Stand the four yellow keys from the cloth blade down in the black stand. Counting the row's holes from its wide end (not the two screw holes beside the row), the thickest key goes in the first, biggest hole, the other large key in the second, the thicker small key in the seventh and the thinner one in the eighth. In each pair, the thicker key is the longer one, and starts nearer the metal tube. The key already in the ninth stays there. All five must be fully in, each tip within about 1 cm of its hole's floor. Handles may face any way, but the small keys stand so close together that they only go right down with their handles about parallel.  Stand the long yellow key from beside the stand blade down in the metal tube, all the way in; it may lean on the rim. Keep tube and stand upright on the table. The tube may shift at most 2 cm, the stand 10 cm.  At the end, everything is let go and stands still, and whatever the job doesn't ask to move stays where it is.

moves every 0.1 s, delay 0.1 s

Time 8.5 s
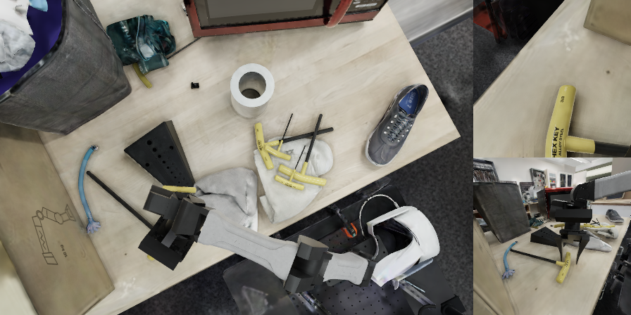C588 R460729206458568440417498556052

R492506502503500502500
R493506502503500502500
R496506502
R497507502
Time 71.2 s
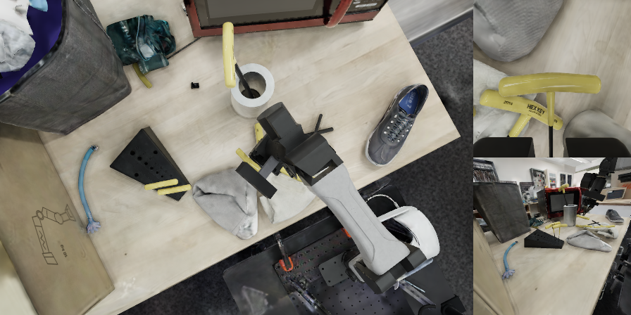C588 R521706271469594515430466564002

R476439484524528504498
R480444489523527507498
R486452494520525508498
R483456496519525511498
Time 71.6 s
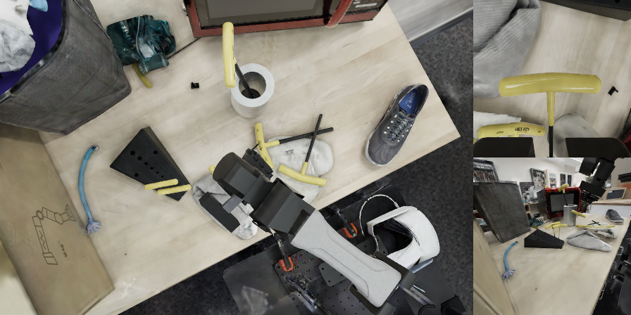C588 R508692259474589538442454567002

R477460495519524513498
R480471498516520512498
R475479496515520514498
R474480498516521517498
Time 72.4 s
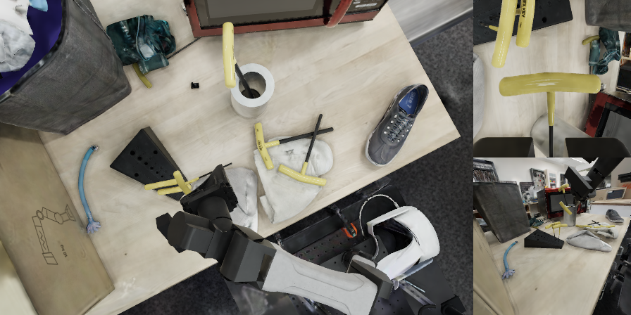C588 R492685251472571565472430565002

R466485494516521528498
R467489492515521528498
R469492490513520529498
R470495488512520530498
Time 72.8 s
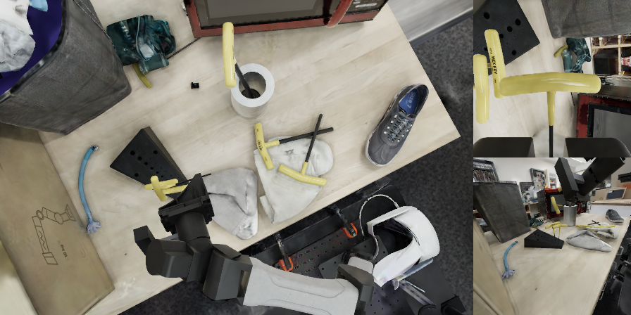C588 R479684245469554578500418557002

R471499486510519530498
R472501484509518531498
R473504482508517532498
R474506480507516533498
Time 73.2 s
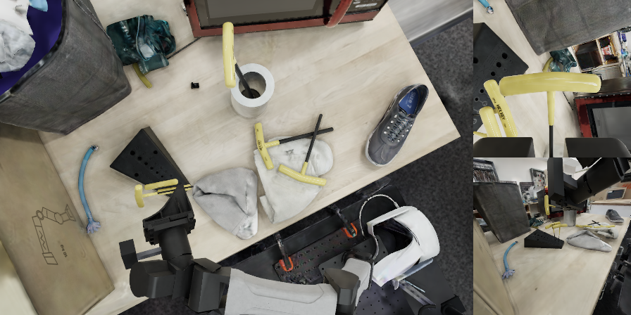C588 R471687240468542585523417550002

R475508479506515534498
R476509479505514534498
R476510479505514534498
R476510478504514535498
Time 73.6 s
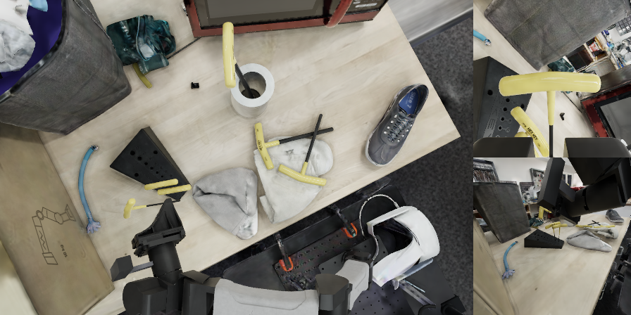C588 R463694231468531590547423543002

R476510477504514535498
R477511477504514535498
R480511479503513534498
R483511483503512531498
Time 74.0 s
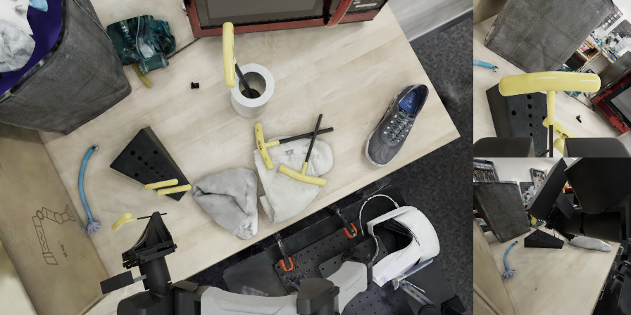C588 R455701223469519593569437536002

R488508488502511527498
R493507496502509521498
R497506502501507516498
R500506505501506512498
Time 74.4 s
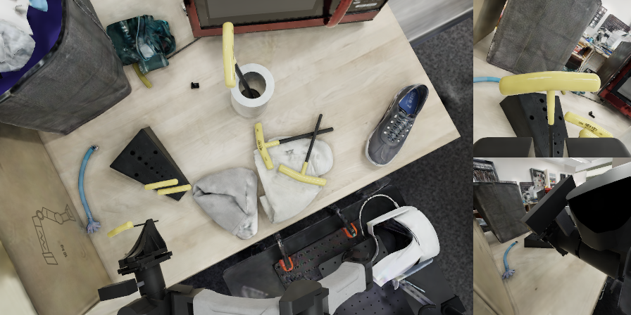C588 R450706219471512595581451531002

R500505505501505510498
R500506504501505508498
R500506504501505506498
R501506505501505505498
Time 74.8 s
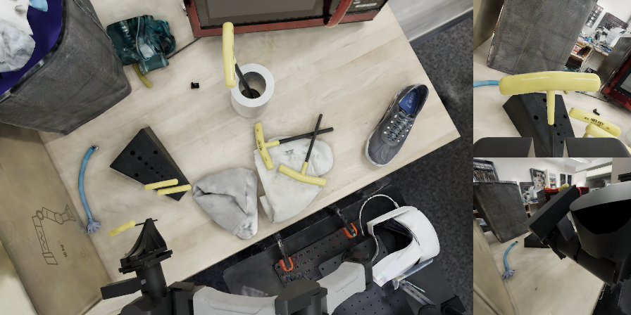C588 R449709219471510595585456530002

R502507506501505505498
R503504506501504504498
R504502506501504504498
R504500506501504503498
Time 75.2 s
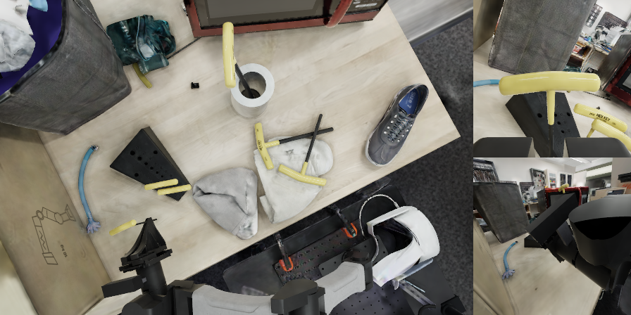C588 R448711219471509595586458530002

R504498506501504502498
R504498506501504502498
R504498506501504502498
R504498505501504502498
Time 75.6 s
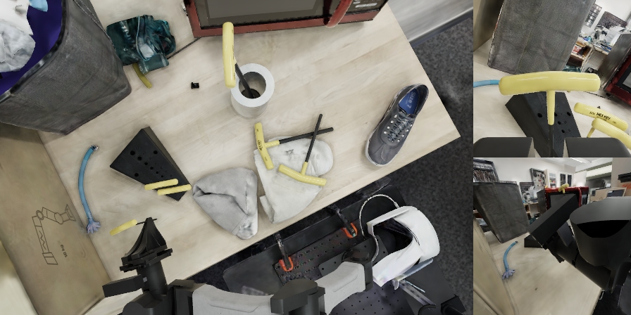C588 R448711220472509596587459529002

R503500504501503501498
R502501501
hold
hold
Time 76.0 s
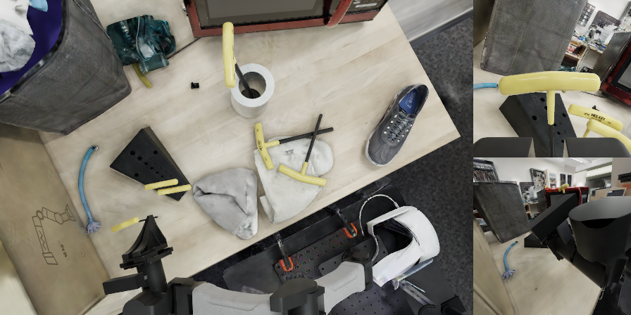C588 R449711221475507596588460526002

hold
hold
R499502510500503500498
R499503520501506500498
R499504532501510500498
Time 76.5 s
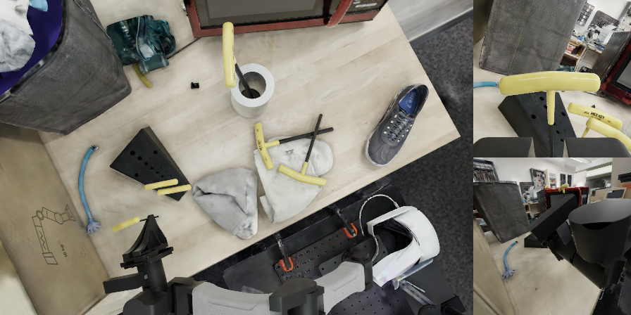C588 R449712222476507597588459525002

R499499541502513501498
R498493542502513503498
R499490537502511503498
R499489523501507503498
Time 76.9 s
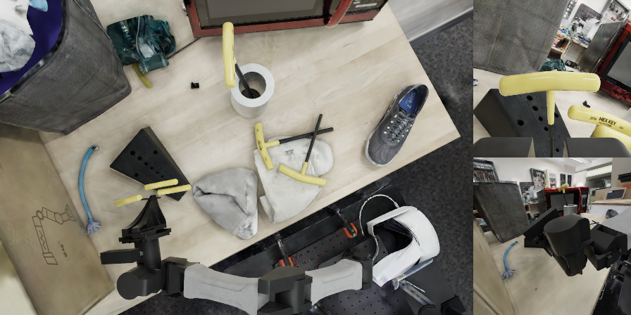C588 R450717236490506599590457512002

R498490517501505503498
R498490515501504503498
R497491515500503502498
R502492514500503503498
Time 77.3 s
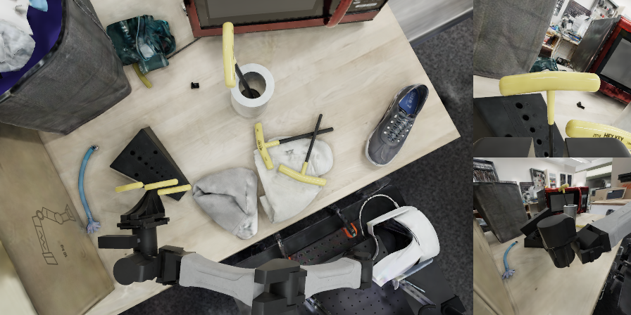C588 R450717240494505600590458507002

R505492511500502504498
R507493507500501503498
R508494503500500504498
R509491501500500505498
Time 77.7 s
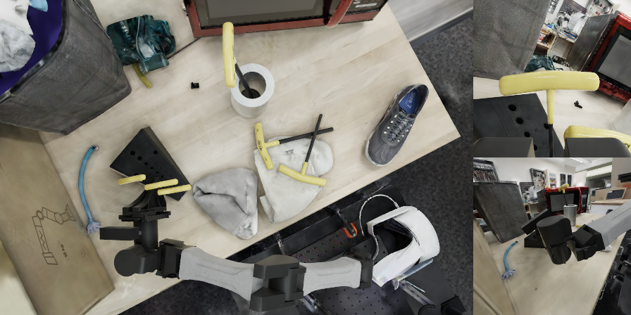C588 R451718244497505600591459505002

R510492502500500504498
R509492502500500503498
R507491502
R506491503
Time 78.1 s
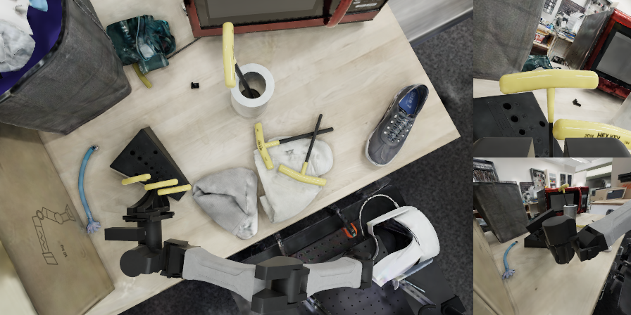C588 R453719244497504600592461504002

R505491503
R504491503
R504491502
R504491502
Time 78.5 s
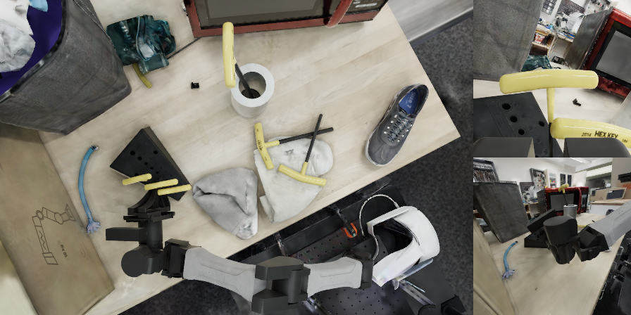C588 R453719244497504600593462504002

R504491502
R503491502
R501490501
R499490499
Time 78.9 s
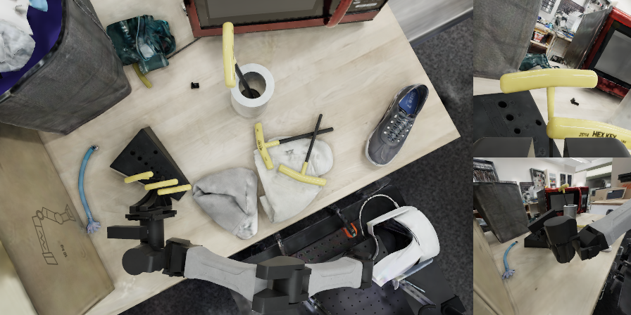C588 R454719244498505600592460504002

R499490499
R498491499500499503498
R497492499500499503498
R497495499
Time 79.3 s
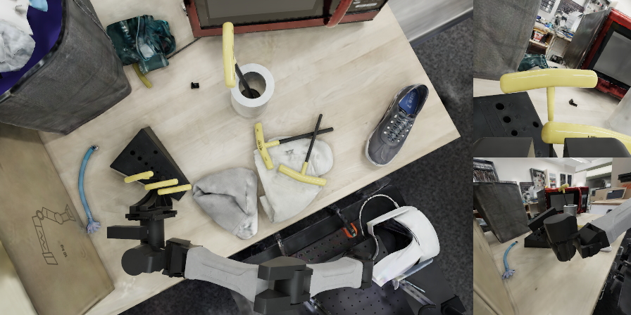C588 R455717244498505600592461504002

R497498499
R497499499
R497499499
R497499499
R498499499
R498499499
R498499500
R498499500
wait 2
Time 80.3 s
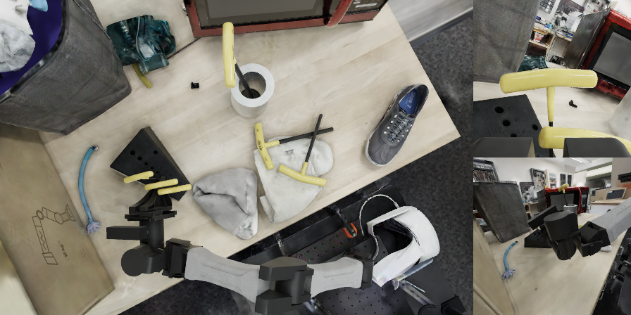C588 R454716244497505600592462504002

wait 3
R500505500
R499507500
R499510499
R499513500499500499498
R499514500
R499516500499500497498
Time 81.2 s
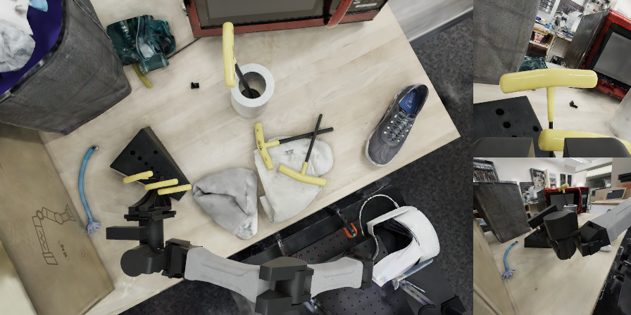C588 R454716244497505600593463504002

R499517500500500496498
R499518500500500496498
R499518500500500496498
R499518500500500496498
R499518500500500496498
R499518500500500496498
R499518500500500496498
R499518501500500497498
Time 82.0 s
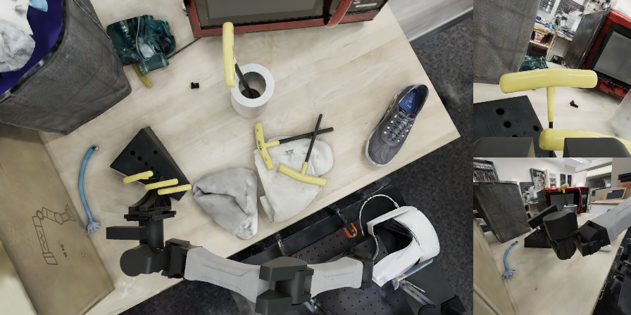C588 R454716244497505600593463504002

R500516500
R500510500
R501504500
R501504500
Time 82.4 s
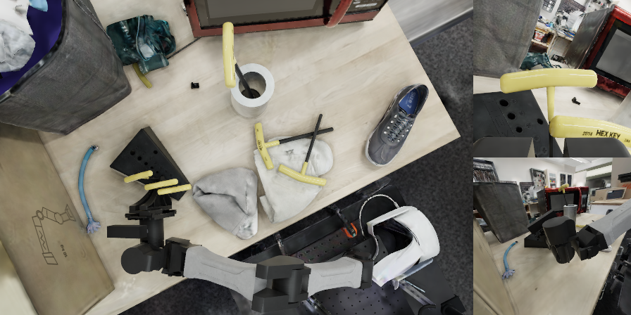C588 R454720244497505600592460504002

R500505500500500501498
R500506500499500502498
R500507500499500503498
R500508500499500503498
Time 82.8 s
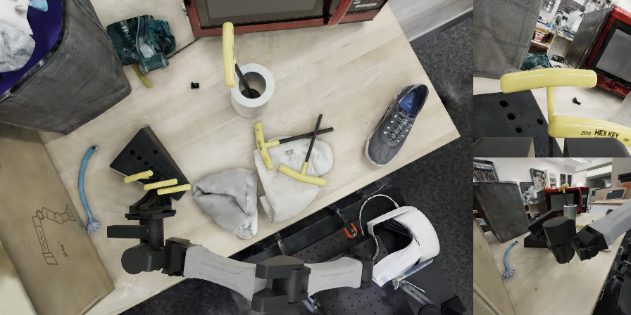C588 R454720244497505600592462504002

R499508499499500503498
R499509499499500504498
R499509499499500503498
R499509500
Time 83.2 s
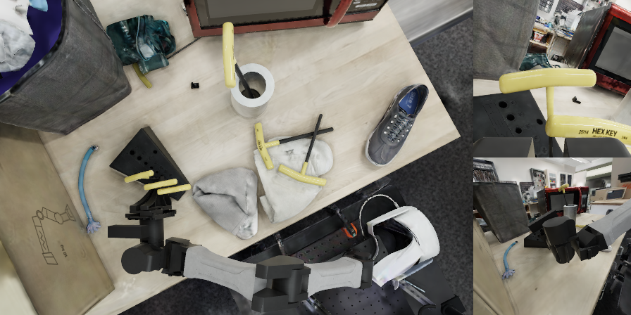C588 R454720244498505600593465503002

R499509500
R499509500
R498509499
R498509499
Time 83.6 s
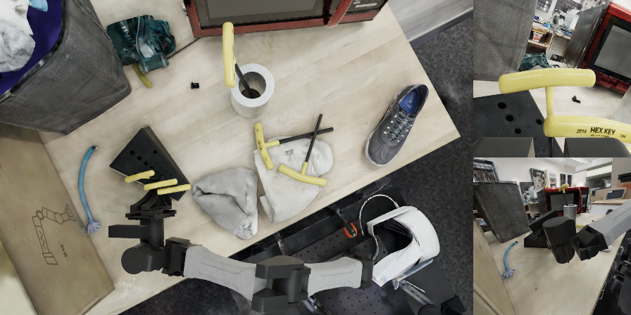C588 R454720244499505600594466503002

R498508500
R499508500
R498508500499498498498
R498508500499498497498
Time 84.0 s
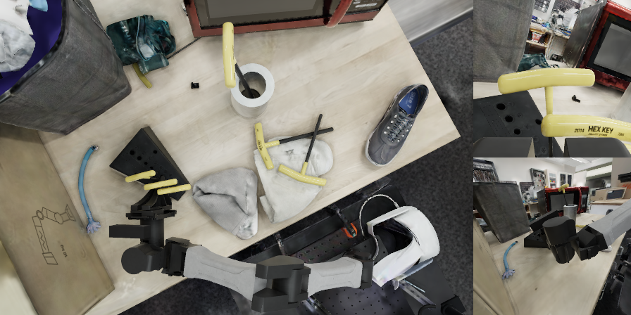C588 R454720244499505600595468502002

R500507500499498504498
R501505500500498510498
R502505500500498516498
R503504499501498518498
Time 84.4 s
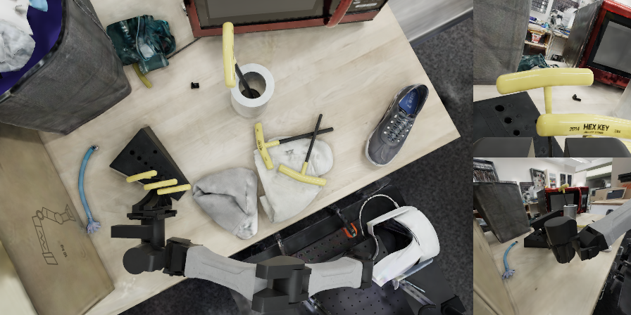C588 R454720244499504600597477502002

R503504499501498518498
R503505499501498518498
R501501500500498513498
R501497500500499508498
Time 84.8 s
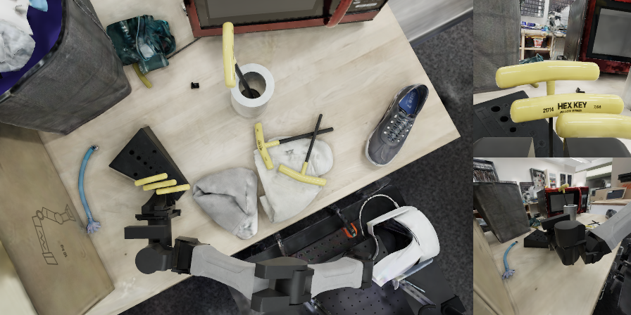C588 R455723244498503600600492502002

R501498500500499503498
R501500500
R501502499
R501505499
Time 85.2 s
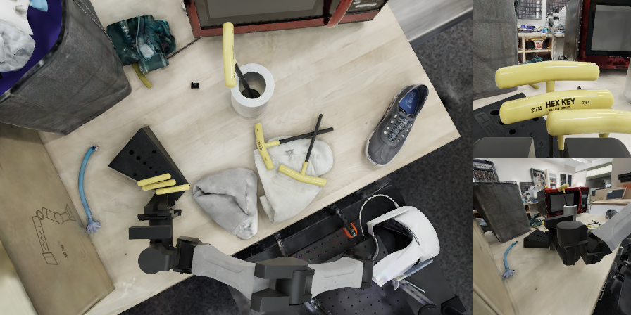C588 R454723244498503600600498502002

R501505499
R502505500
R502505500
R501505500
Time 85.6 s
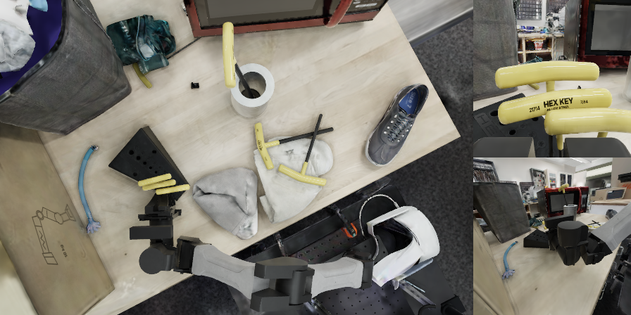C588 R454723244498502600600500502002

R501505500500499497498
R501505500500499497498
R501505499500499497498
R501505499500499496498
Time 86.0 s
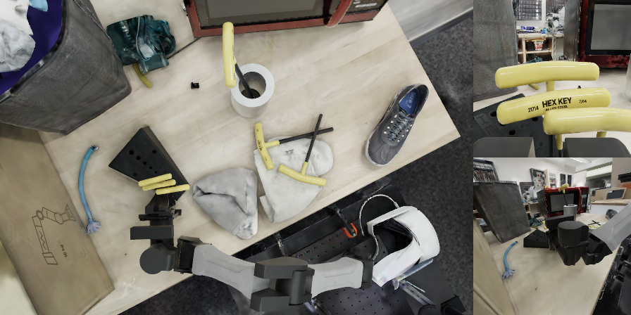C588 R454723244498502600600501502002

R501505500499499496498
R501505500499499496498
R501501500499499495514
R501498500499499495507
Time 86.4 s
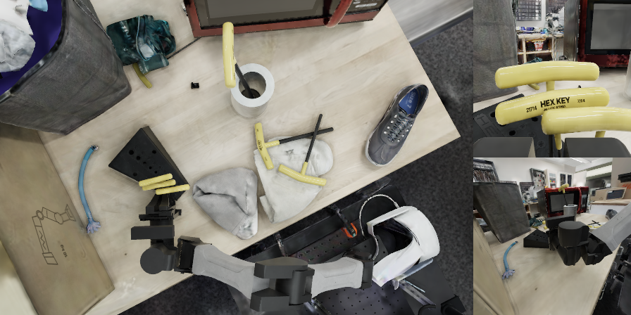C588 R454723244498502600600502502002

R502498500499499495506
R502499499500499494500
R504499499500500493500
R504499500500500493500
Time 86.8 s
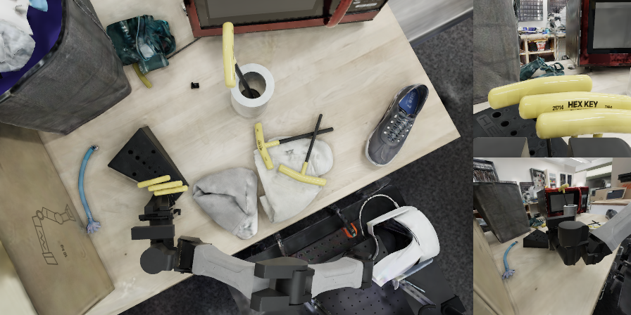C588 R454723244496502600600503504006

R505499500500500493500
R505499500500500493500
R504499500500500493500
R505499500500501493500
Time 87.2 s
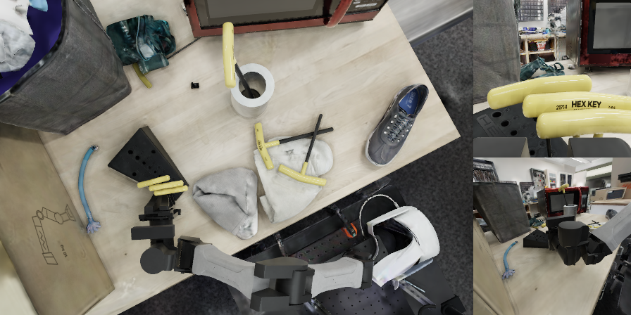C588 R454723244496502600600503504006

R504499500500500494500
R504499500500500494500
R504495498499501494500
R503491497499501494500
R503487488500500493506
R504483481500499493506
R502473468500494494505
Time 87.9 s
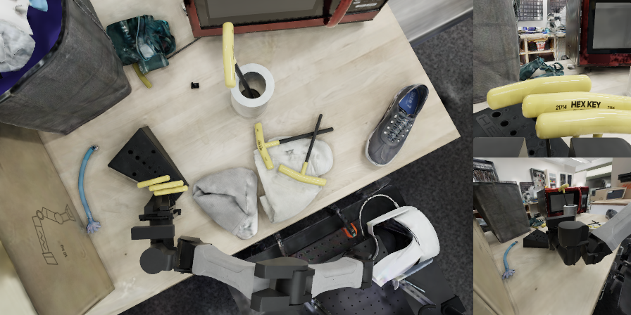C588 R454723244497502600600503503009

R501464455500488494500
R504454449500484493521
R508442452499483494521
R522440474498486490510
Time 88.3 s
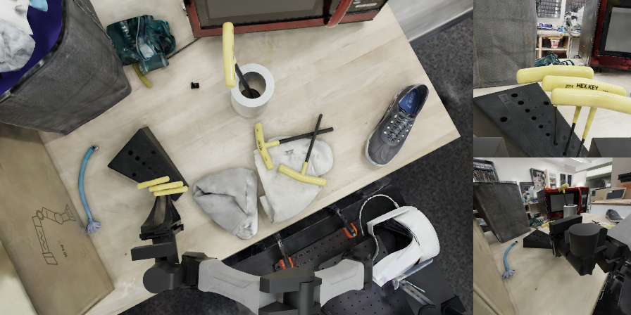C588 R454721229481505598598490520036

R534442493497490487500
R544449507497493483500
R548459511497494479500
R550467512497494476500
